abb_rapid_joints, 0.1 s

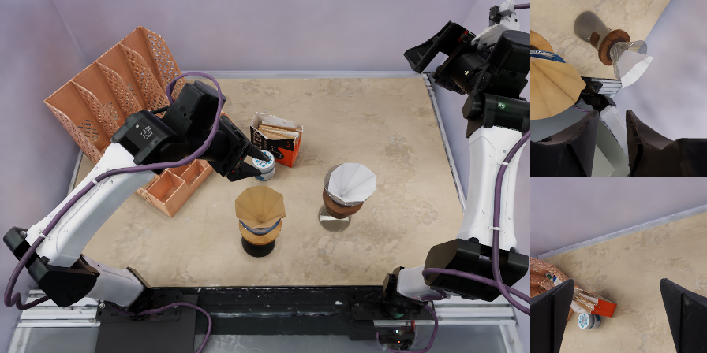R joints -16 81 94 -30 -25 23, 418 -335 406, 95 17 -27, 2 -87 -49, 90. L joints -43 81 97 -64 11 -87, 217 17 330, 34 -57 -75, 52 -55 65, 30. Camera -165 6 966, 48 0 -88, 0 -100 0
T_ROB_R: MoveAbsJ [-16.2,81.1,94.2,-29.7,-25.2,23.2], vmax, fine, tool0;
T_ROB_R: g_MoveTo 90.0;
T_ROB_L: MoveAbsJ [-43.0,81.2,96.6,-64.2,10.6,-87.4], vmax, fine, tool0;
T_ROB_L: g_MoveTo 30.1;

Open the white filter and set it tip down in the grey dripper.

T_ROB_R: g_MoveTo 90.6;
T_ROB_L: MoveAbsJ [-30.0,70.4,91.7,-67.2,16.0,-62.2], vmax, fine, tool0;
T_ROB_L: g_MoveTo 29.9;
